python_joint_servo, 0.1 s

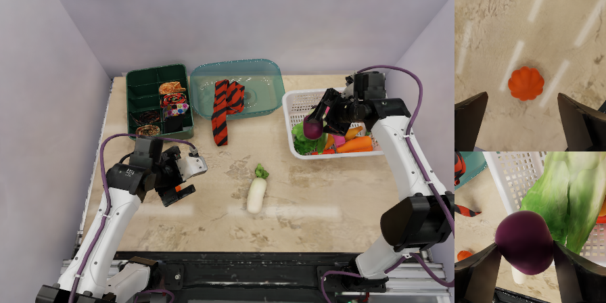R joints 4 109 101 -50 -16 30, 448 -212 182, 47 31 -83, -27 -84 -47, 62. L joints -11 75 64 -57 18 53, 267 225 161, 29 -37 -88, -91 -41 -12, 85. Camera 46 52 921, 38 2 -92, 1 -100 -2
right.servo_j([0.062, 1.902, 1.754, -0.879, -0.286, 0.531])
right.gripper.move(0.062)
left.servo_j([-0.197, 1.306, 1.124, -0.993, 0.310, 0.917])
left.gripper.move(0.085)

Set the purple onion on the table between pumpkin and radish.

right.servo_j([0.108, 1.773, 1.688, -0.781, -0.382, 0.590])
right.gripper.move(0.025)
left.servo_j([-0.220, 1.271, 1.139, -0.939, 0.411, 0.880])
left.gripper.move(0.086)
